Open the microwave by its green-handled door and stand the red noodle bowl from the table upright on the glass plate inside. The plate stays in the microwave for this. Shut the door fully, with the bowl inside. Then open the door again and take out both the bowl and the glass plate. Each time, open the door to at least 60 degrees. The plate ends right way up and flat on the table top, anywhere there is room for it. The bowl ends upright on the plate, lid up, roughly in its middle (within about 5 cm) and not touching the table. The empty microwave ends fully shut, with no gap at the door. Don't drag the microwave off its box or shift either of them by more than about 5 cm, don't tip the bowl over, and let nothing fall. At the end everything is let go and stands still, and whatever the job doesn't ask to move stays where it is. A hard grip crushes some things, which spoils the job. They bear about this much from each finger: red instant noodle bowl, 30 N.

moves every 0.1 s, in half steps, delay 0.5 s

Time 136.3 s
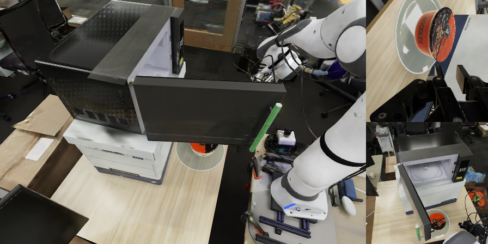C552 R558670397430557458451418470024e608549339

hold
R495468496498498493476
R492434491496498488476
R480380472493500470480
R467332455490500456490
R456302432493504445500
R454290419497510440500
R455294409506516439500
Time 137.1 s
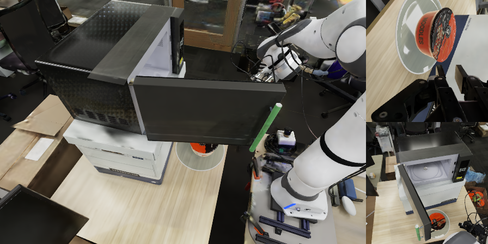C552 R558668397432560457447420472006e610548334

R461304404513520439500
R463312403519526443500
R465318404522528448500e544530384
R467322404528530457500e540534402
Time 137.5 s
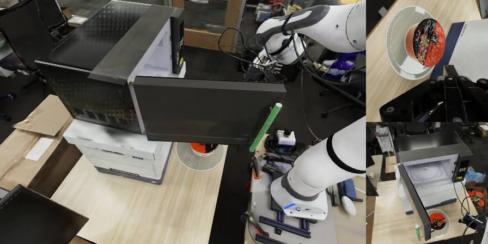C552 R553646391447572455430433475000e616546319

R469322405532532462500
R472324404534532467500
R475324400536532470500
R484330391534528476500
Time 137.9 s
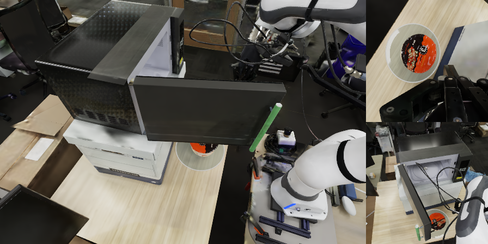C552 R544613376468590470410461480000e624549294

R493334385531526479500
R510356372533524484500
R521374359536524489500
R533414353541522486500e520552429
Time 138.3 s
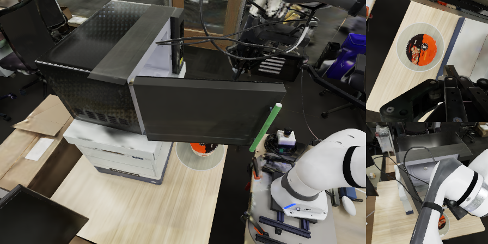C552 R539587362479598493403479489000e628554281

R542446347546520484500e523564419
R543498362543518481500
R542538377539516478500
R536584419528514480500
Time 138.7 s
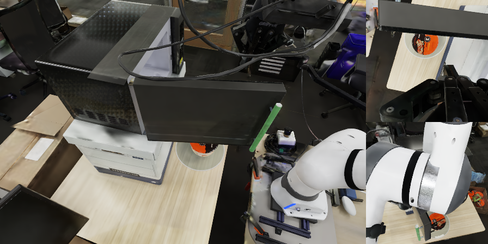C552 R538567345485598511401485497000e629559273

R532620456519510481500
R528618510509508486500
R521600550504504493500
R517564586501494498500
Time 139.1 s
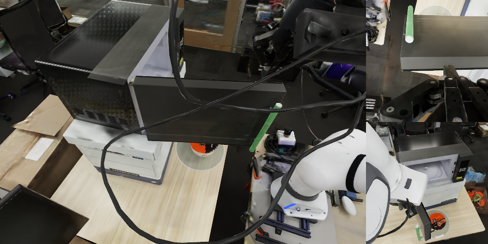C552 R543562323494594534400492503000e633568262

R515538604501482498500
R512518631498462499500
R506510648496444499500e552456564
R488510669495430496500e548434588
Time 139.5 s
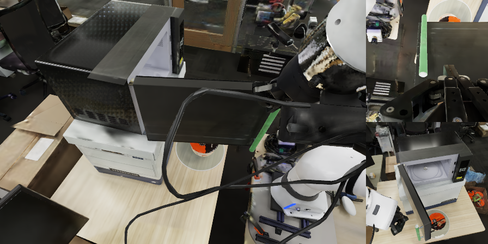C552 R546577319503590543400499508000e636577255

R471512683493422496500
R443516685494418494500
R422516685494416494500
R398514674496416492500
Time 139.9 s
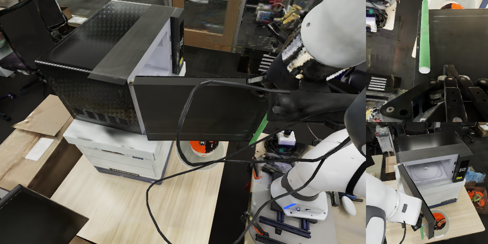C552 R549580341495589545400498493000e641575259

R383510669496418492500
R379502644496426492500
R379496625498434493500
R386494598498442495500
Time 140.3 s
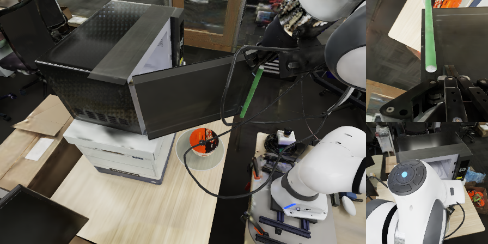C552 R545580366481589541408498460000e643566271

R391492579497448497500
R403490560496456499500
R414490549496462499500
R426490538498468499500
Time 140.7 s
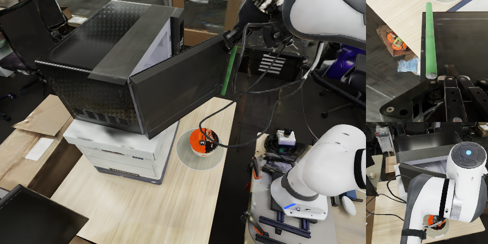C552 R531582389469590531428500430000e637554290

R432490532497472501500
R438492527497474501500
R439492524497474501500
R441494524496476501500
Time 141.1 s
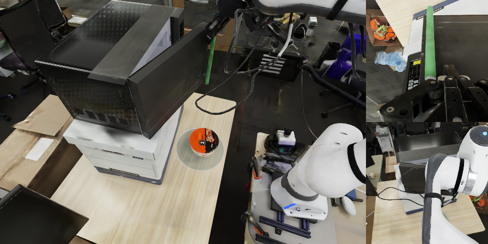C552 R518583400465590525444501417000e628548304

R440496522496476501500
R440496522496476501500
R439496517496478501500
R437496517496478501500
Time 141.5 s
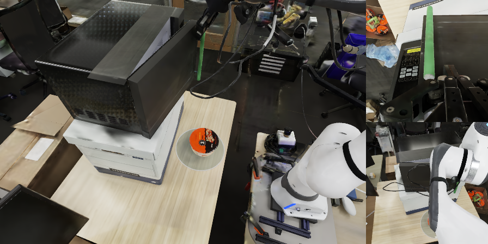C552 R510582405463590521455502411000e621546311

R427498522497478501500
R416498524499478504500
R406498529498478506500
R411498526500482506500
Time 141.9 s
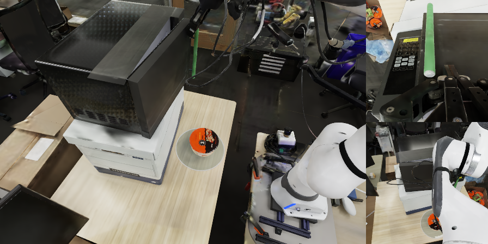C552 R506582407462591517462502407000e617545315

R418498523500486506500
R431498517500490506500
R448498510498492506500
R478496501499494504500
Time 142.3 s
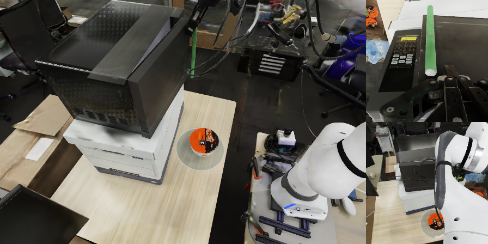C552 R504582408463592514468501405000e613545318

R499494496499494504500
R502494494499494504500
R502494494
R500496494
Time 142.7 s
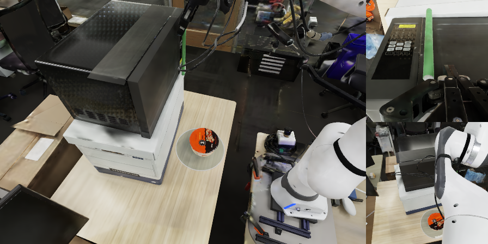C552 R497582410461591513471501404000e609546321

R501496492
R499498491
R499498491
R500498494
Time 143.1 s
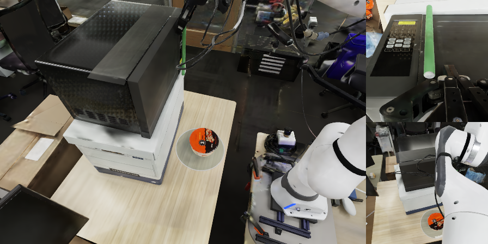C552 R497582411460591512472501404000e608546322

R502500494
R502500494
R501502496
R501502496
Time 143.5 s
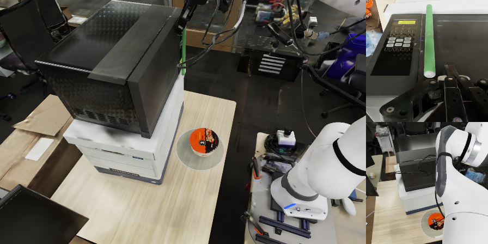C552 R497582411459591512473501404000e608546322

R503504497
R503504497
R503504497
R503502499
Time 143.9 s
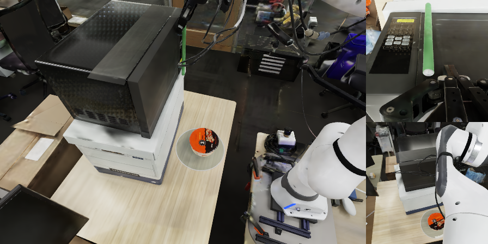C552 R496581410459590511474500403000e608546322

hold
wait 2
R522490493500500500540
R542480489500500500540
R568458479500500500540
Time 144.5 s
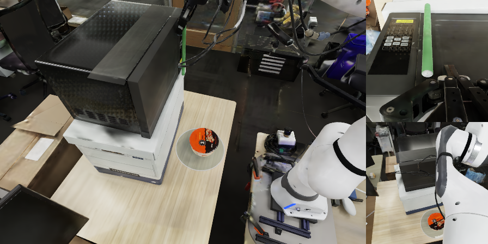C552 R497581410459590511474500403000e609546322

R589442475501500498540
R586442477501500498540
R574450481501502498540
R548474491501502496540
R526492498501502496538
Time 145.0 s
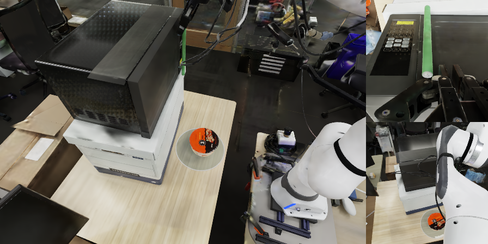C552 R500579409459590511474500403022e612545320

R511506506502502494529
R507510511502502494519
R505508510502502494510
R505504510504502495500
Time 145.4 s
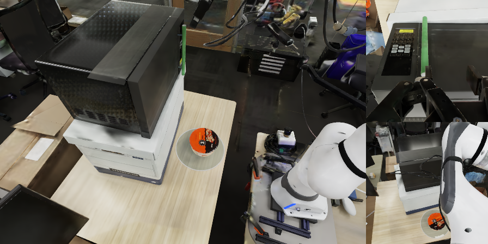C552 R512570405457590510474498403064e618545316

R505502510
R503502510
R500502506
R497500503
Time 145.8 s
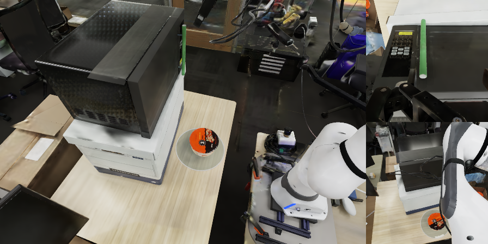C552 R512570404458590510474498403088e619545315

R497500503
R497498501
R497496501
R497496501
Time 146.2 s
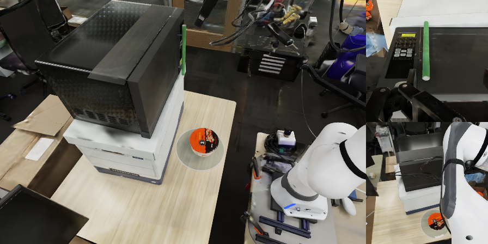C552 R513571405459591511474500404088e619545315

R497496501
R497496501
hold
hold
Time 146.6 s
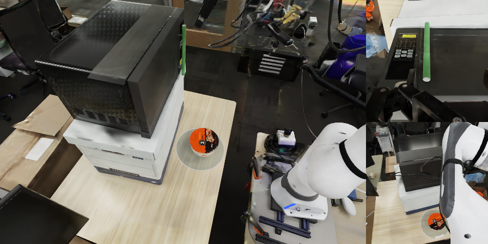C552 R513571405459591511474500404088e619545315

hold
hold
hold
hold
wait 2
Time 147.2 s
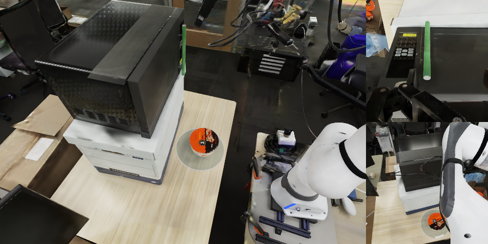C552 R513570406459591512474501404088e618545315

hold
hold
hold
hold
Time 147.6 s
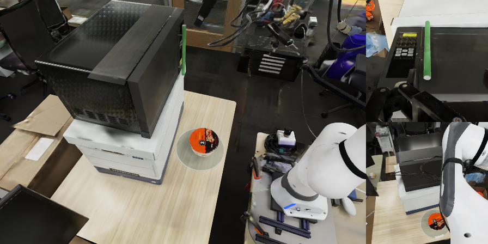C552 R513570406459591512474501404088e618545315

hold
hold
hold
hold
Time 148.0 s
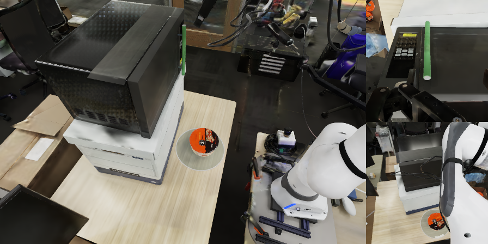C552 R513571406459591512474500404088e618545315

done
